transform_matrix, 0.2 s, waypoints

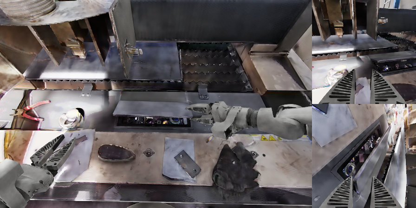R 646 -182 46, 47 64 -61, 41 45 79, 48. L 478 285 121, 92 -21 -34, -22 -98 0, 39. Camera 279 -31 616, 59 1 -81, 2 -100 0
right matrix: -0.781 0.408 0.473 0.646 0.623 0.452 0.639 -0.182 0.047 0.793 -0.607 0.046; gripper: 0.048
left matrix: 0.336 -0.222 0.915 0.478 -0.076 -0.975 -0.208 0.285 0.939 0.000 -0.344 0.121; gripper: 0.039

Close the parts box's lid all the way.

right matrix: -0.832 0.295 0.471 0.639 0.553 0.526 0.646 -0.180 -0.057 0.797 -0.601 0.031; gripper: 0.049
left matrix: 0.336 -0.222 0.915 0.478 -0.076 -0.975 -0.209 0.285 0.939 0.000 -0.344 0.121
